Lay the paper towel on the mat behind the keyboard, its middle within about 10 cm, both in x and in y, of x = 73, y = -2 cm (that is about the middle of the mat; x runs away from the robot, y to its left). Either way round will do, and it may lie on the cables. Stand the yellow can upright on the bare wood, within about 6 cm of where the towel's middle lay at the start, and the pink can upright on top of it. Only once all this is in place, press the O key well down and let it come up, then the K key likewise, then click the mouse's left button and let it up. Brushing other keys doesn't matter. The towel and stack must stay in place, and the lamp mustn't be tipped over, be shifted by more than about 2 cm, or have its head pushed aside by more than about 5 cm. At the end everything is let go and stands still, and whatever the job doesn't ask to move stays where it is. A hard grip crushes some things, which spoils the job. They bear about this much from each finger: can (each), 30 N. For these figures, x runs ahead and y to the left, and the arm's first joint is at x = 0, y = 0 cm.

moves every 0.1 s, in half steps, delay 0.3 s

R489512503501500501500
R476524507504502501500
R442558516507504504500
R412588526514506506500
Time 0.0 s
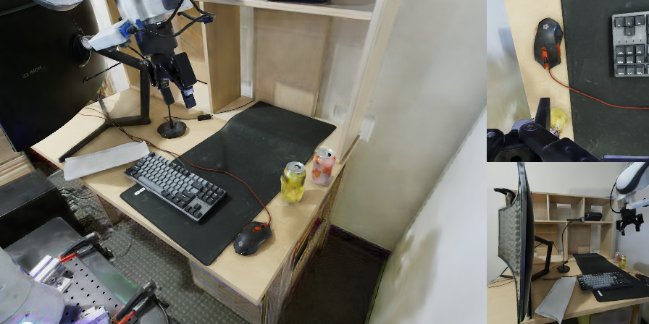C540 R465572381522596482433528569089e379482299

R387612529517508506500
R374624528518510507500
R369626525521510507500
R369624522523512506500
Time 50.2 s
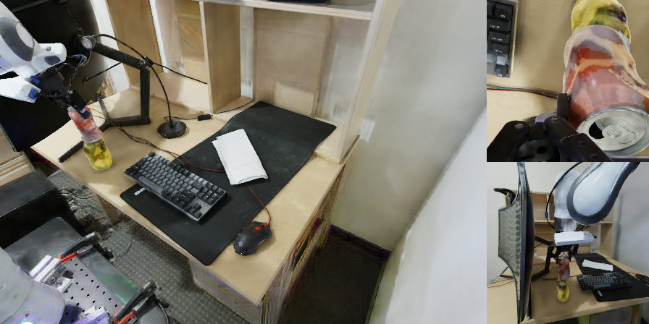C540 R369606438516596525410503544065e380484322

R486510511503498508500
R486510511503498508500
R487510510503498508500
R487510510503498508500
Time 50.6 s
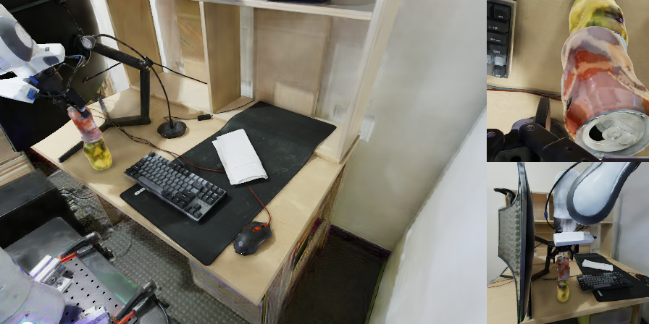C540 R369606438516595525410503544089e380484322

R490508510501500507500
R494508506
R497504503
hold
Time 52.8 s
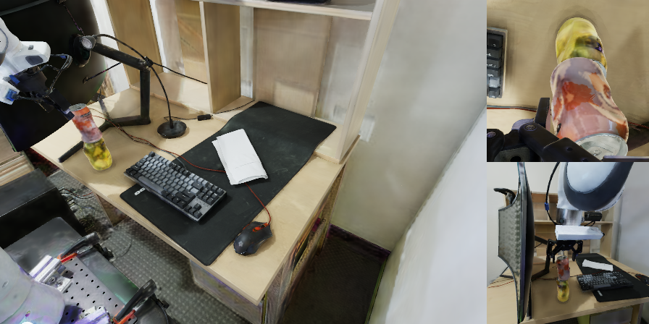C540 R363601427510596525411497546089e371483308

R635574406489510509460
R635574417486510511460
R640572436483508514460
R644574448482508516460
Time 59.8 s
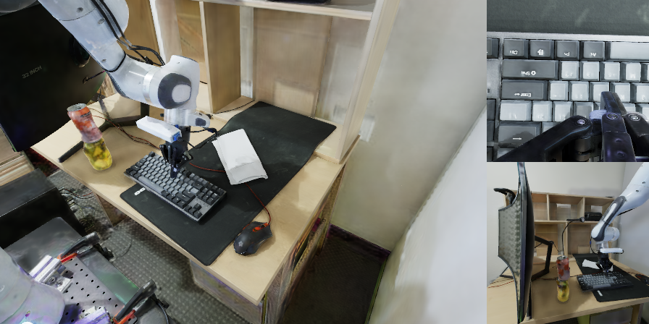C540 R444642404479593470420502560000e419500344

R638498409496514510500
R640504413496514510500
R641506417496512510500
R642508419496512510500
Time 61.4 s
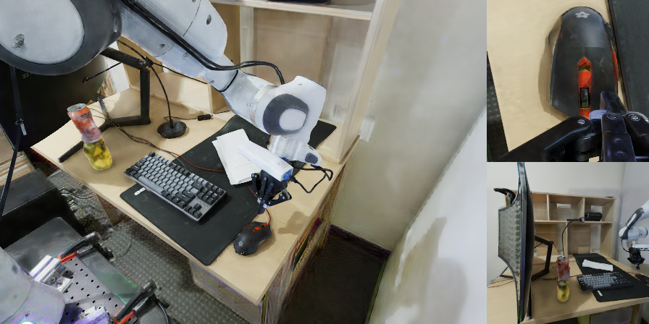C540 R508642367469591472435501576000e443514336

R496496501
R497498500
hold
hold
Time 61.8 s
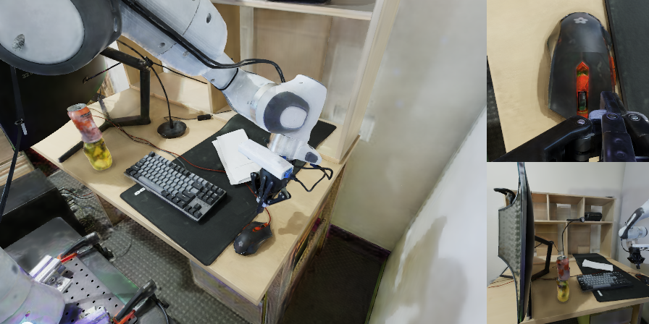C540 R508641367467590471435501576000e443514336

hold
hold
hold
hold
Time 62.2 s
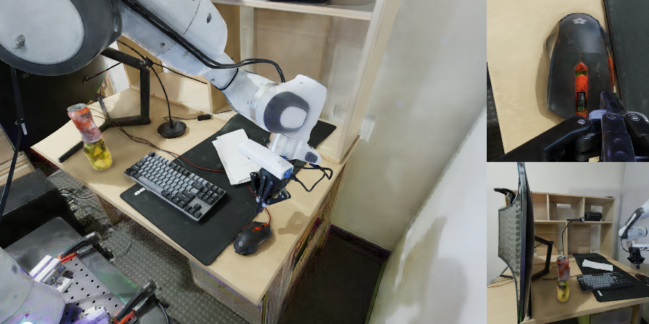C540 R507640367467590471435500576000e443514335

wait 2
R493516496500496500500
R486534492500492500500
R484550490500490500500
R489566492500490497500
R497564494501494496500
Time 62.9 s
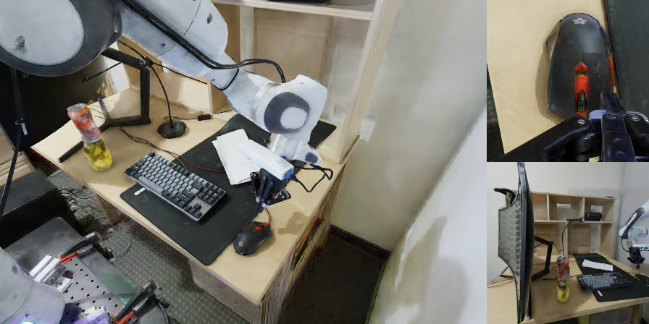C540 R507641366466590471434499575000e443514335

R503558497501496496500
R507546499
R510538499500496494500
R511532500500496494500
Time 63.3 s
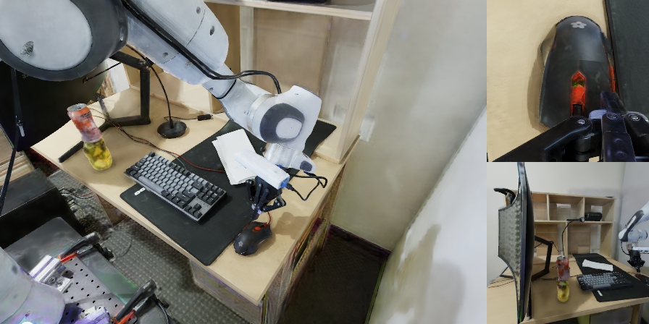C540 R504647365466589470432498573000e444515336

R511530500500498494500
R511526500500498494500
R513522501500498494500
R513520501500498494500
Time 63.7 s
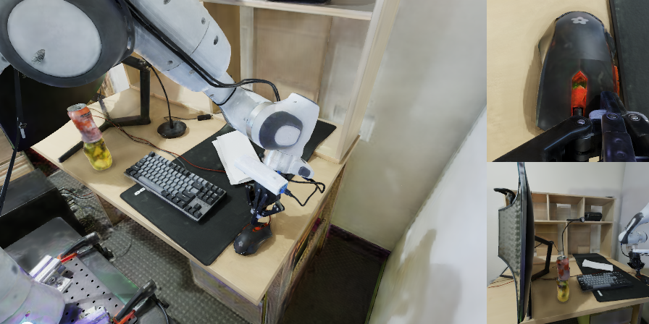C540 R504651365466589470432498573000e445517336

R513520501500498494500
R513502501500498494500
R513486501500498494500
R506442497503498491500
R499398496506498489500
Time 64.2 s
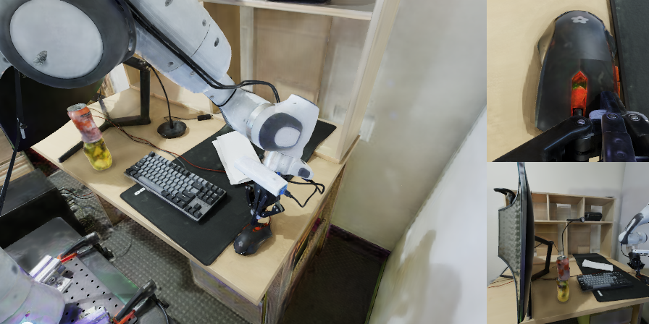C540 R504651365466589470432498573000e445517336

R479362487514498483540
R456340476520498477540
R446364472520500480540
R442396473518500482540
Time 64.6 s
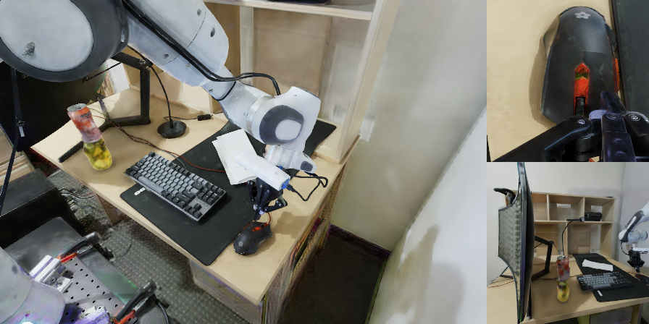C540 R506645366469591471431499573001e442513335

R450444482514502489540
R462480490510502493540
R475500497508502497540
R484508502507502499540
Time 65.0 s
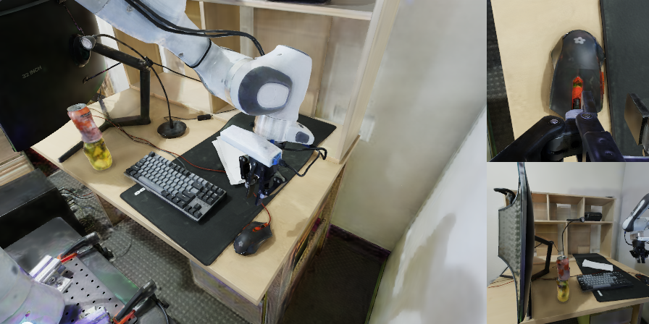C540 R503625363478595477430501572034e430498328

R492506503507502499532
R493502504507502499523
R494498503506502500515
R496496501503502500506
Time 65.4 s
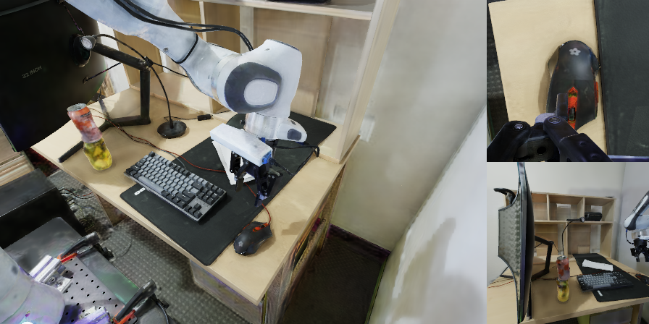C540 R500623362480596478430501571070e425495325

R497494500
R499496501
hold
hold
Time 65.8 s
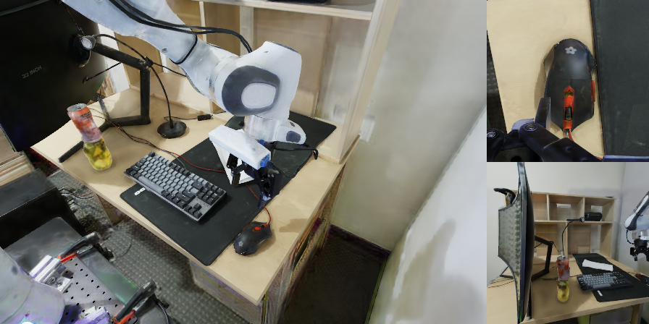C540 R499624362480596481431500572088e425494325

hold
hold
hold
hold
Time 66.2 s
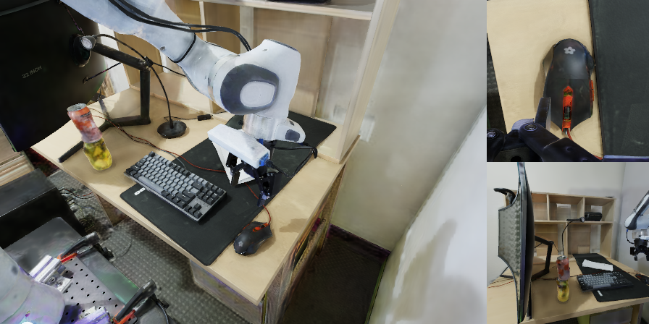C540 R499623363480596481431500572088e424494324

hold
hold
hold
hold
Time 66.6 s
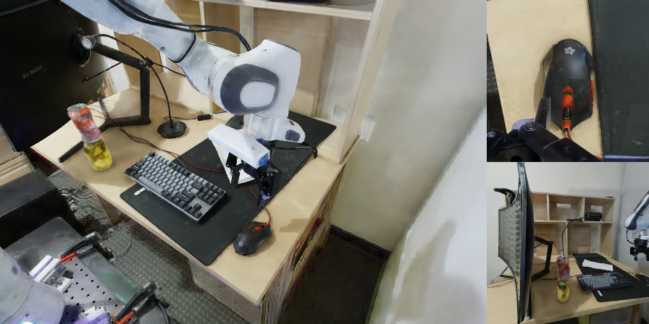C540 R499623363480596481431500572088e424494324

hold
hold
hold
hold
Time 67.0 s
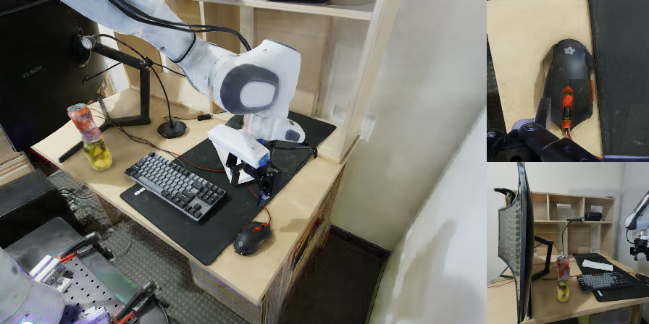C540 R499623363480596481431500572088e424494324

done
